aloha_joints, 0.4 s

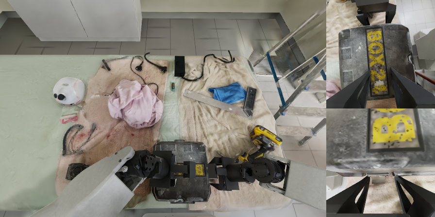R joints -51 -56 96 111 -31 -27 24, 382 -74 25, 2 55 -83, 100 -3 1, 61. L joints 16 48 -46 -118 -10 39 63, 387 72 99, 0 -48 -88, -100 8 -5, 46. Camera 328 111 678, 46 -1 -89, 0 -100 1
[0.279, 0.837, -0.809, -2.064, -0.172, 0.677, 1.096, 0.51, -0.890, -0.977, 1.670, 1.931, -0.534, -0.463, 0.417, 0.67]

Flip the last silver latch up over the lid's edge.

[0.268, 0.847, -0.831, -2.035, -0.205, 0.693, 1.080, 0.51, -0.787, -1.002, 1.606, 1.883, -0.535, -0.272, 0.441, 0.34]
